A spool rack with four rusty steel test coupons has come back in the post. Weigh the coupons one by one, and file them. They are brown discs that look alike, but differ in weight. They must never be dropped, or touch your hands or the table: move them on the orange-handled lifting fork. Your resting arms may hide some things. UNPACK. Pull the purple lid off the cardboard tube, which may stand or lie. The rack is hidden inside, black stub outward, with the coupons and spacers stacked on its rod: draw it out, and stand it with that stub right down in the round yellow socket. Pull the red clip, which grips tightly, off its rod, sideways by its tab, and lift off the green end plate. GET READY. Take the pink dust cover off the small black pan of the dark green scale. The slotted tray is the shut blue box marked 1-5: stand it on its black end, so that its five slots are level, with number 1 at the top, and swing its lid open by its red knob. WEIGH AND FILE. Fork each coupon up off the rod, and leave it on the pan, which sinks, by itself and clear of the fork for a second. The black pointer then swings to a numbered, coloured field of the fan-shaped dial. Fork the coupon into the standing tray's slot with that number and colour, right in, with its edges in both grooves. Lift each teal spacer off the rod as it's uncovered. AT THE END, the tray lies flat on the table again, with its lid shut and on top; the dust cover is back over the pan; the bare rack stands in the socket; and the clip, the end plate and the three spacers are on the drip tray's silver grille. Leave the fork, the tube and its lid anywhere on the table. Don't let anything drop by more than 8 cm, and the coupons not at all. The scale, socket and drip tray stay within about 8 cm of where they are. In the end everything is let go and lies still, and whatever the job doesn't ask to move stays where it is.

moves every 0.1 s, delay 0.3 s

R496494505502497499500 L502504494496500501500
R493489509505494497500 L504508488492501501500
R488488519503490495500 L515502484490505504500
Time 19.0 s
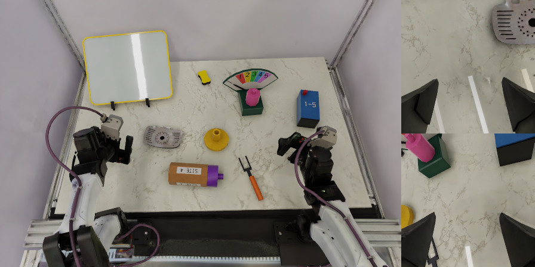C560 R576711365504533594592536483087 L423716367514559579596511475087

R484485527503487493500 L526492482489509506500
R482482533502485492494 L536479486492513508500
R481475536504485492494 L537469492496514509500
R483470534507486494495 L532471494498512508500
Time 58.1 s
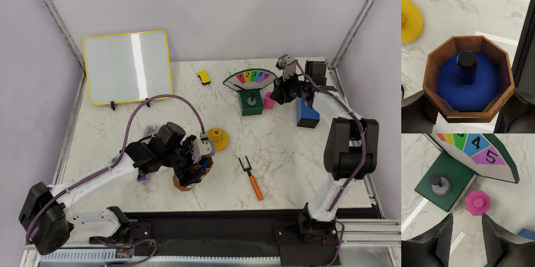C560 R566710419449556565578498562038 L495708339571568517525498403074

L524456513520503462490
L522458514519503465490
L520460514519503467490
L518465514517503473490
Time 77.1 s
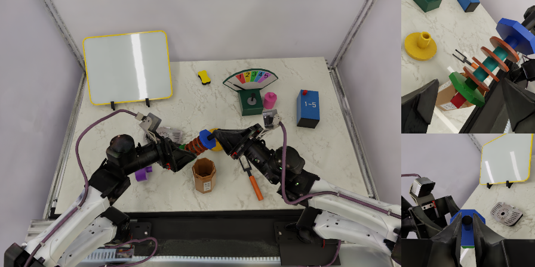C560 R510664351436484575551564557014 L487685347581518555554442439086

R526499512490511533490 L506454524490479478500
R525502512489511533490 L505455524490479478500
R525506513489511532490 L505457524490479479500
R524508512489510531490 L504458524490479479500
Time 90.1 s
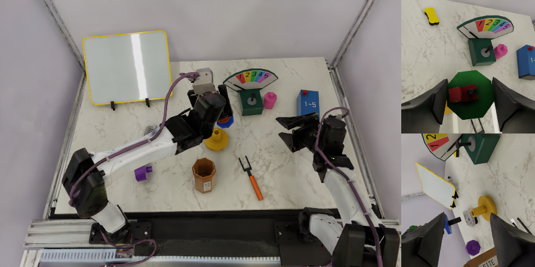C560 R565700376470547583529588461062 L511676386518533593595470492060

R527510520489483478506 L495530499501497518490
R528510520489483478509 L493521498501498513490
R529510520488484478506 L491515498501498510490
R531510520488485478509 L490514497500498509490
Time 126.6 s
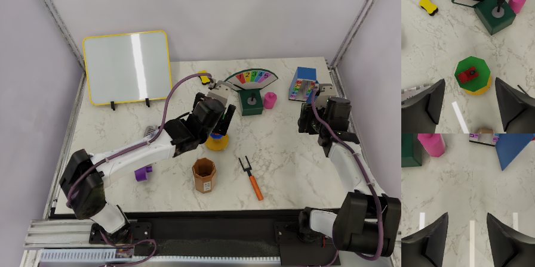C560 R588706383498558581600499503051 L509686379533548581590508458066

R477524475498501502494 L504479494498519502494
R471528468498500502500 L503477493498521502500
R468528465499499502500 L500472494498522502493
R470528465499500502500 L500470492498523502493
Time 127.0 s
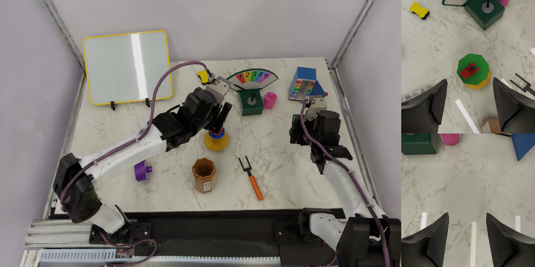C560 R580709376495556583600499506048 L508682378543552574583509445060

R474528468 L501472491498523502495
R474528469498501502500 L503468493499525501494
R476529468498502501500 L504463494501528500494
R485529473496503501500 L506468497502523499495
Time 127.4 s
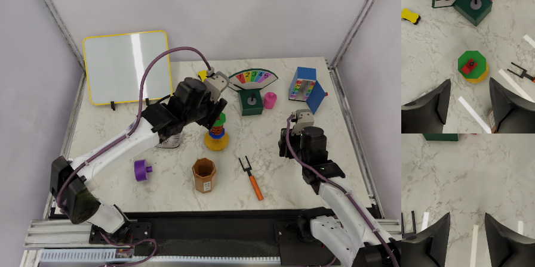C560 R569712366489553584599499513046 L506677376553556564573508432052

R485528474496503500500 L508489501500525500493
R485527475497504500500 L511515502497527504494
R479530470497502500500 L511531505495529506494
R476531467497501500500 L511534506494531506500
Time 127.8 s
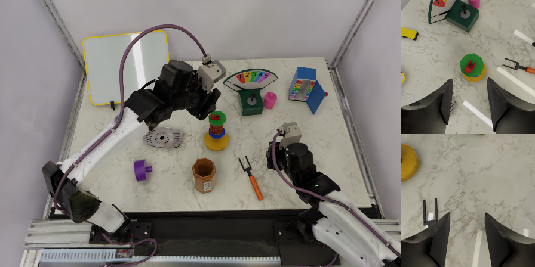C560 R559714359483548586598501519046 L504665376565553554560508420045

R479527472499502502500 L512531503495531505500
R480524476500502502500 L512524502496530503500
R484522482500502502500 L512518500497526501500
R493527487498502498500 L512515503498523500500
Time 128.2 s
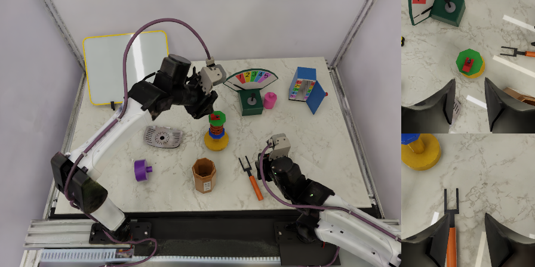C560 R548716350476546585597504526046 L504673377571561536542506409039

R501530490497503496500 L512514506499520499500
R506532491497502494500 L511512509499517499500
R507532490497501493500 L510512509499514498500
R507526492497501494500 L509509506499511498500
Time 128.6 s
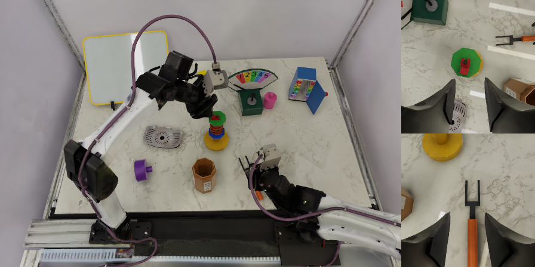C560 R540719344471545584595506530046 L506679378574564520523504403039

R508521495498501495500 L508509504499509498500
R508517497498502496500 L507508504498507498500
R509517497498502496500 L507509505498506498500
R509517497498502495500 L507511506497505498500
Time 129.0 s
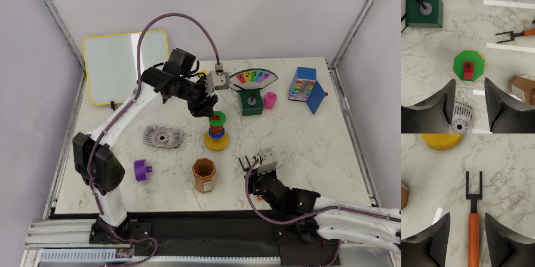C560 R540724342471547583595504531046 L507682380574565513514504401039

R509517497498502496500 L506512506497504498500
R508515497498502496500 L506512505497504498500
R506510498499502497500 L506510505497504498500
R502503499 L507509504497504497500
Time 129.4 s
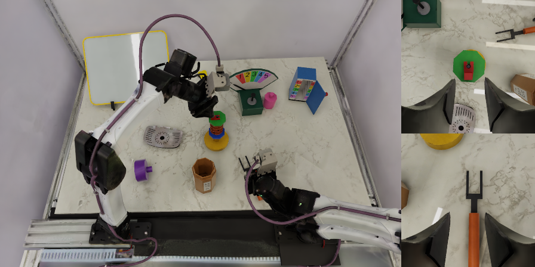C560 R540725342471548583595503531046 L507684381574566512512504401039

L507509504497504497500
L507508504497504497500
L506508504498504497500
L507508504498504497500
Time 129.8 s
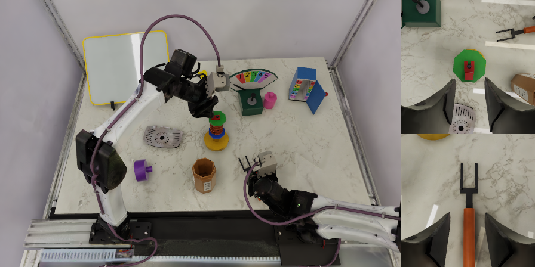C560 R542728342474550583596501530046 L507684381574566511512503401039

L506506504498504498500
L505502503499503498500
L504497502
L502492500
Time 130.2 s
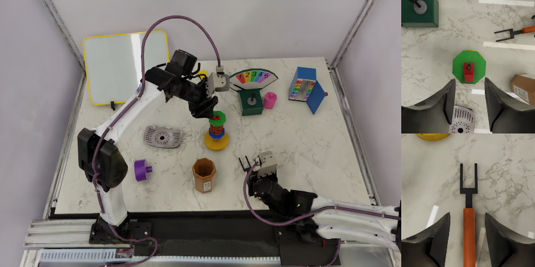C560 R542728342475549583596501529046 L508687381575566509511501401039

L500492500
L500494500
L499496500
L499497499
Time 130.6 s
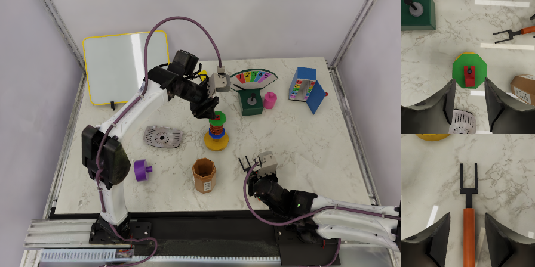C560 R542728342474549583596501529046 L509687382576565506508500400039

L499498499
L499498499
L499498499
L499498499
L499498499
L499498499
L499498499
L499498499
L499498499
L499498499
L499499500
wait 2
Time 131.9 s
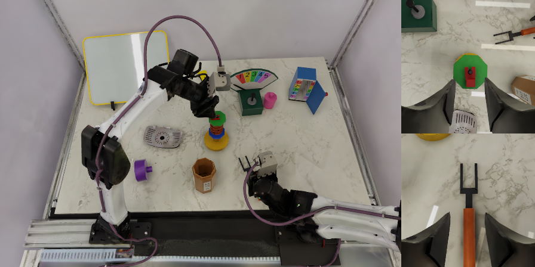C560 R542728342474549583596501529046 L509687382576564506508500400039

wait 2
R496499502501500503500 L501499504503498499500
R492498504503500506500 L504495508505497496500
R492504504503500506500 L502503508505496497500
R492510504503500506500 L500513506503496499500
R496512503502500504500 L499520503500496501500
